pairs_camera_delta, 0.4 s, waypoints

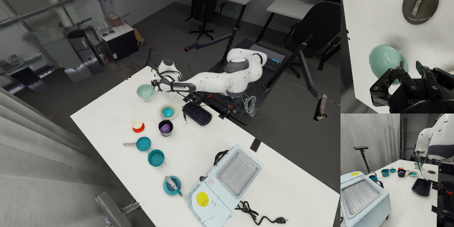R -122 -210 1158, -31 36 88, 82 56 6, 40. Camera 990, -1 -53 -85

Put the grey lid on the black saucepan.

position x=+78 y=-112 z=+92 rotation rx=-11.7 ry=+23.2 rz=+5.0 grip=-1
